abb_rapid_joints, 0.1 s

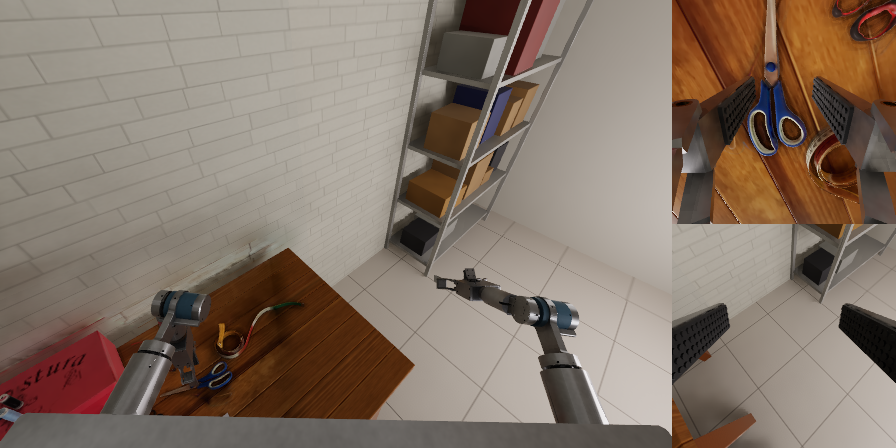R joints 111 -76 -87 -78 19 52 -9, 628 -382 196, 74 3 -67, 3 -100 -1, 93. L joints -94 -101 93 -91 18 98 -113, 363 428 55, -5 12 -99, 94 35 0, 53. Torso joints 221. Base. Camera 49 3 941, 75 0 -66, 1 -100 1
T_ROB_R: MoveAbsJ [110.9,-76.4,-87.3,-78.3,19.1,52.3,-8.8], vmax, fine, tool0;
T_ROB_R: g_MoveTo 92.6;
T_ROB_L: MoveAbsJ [-93.6,-101.1,93.3,-90.7,17.7,97.9,-112.6], vmax, fine, tool0;
T_ROB_L: g_MoveTo 52.8;
Set_torso [221.0];
Set_base [0.0,0.0,0.0];

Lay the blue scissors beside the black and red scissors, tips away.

T_ROB_L: MoveAbsJ [-92.2,-101.1,95.2,-90.4,17.3,97.6,-119.9], vmax, fine, tool0;
T_ROB_L: g_MoveTo 54.4;
Set_base [-0.2,-0.1,0.0];
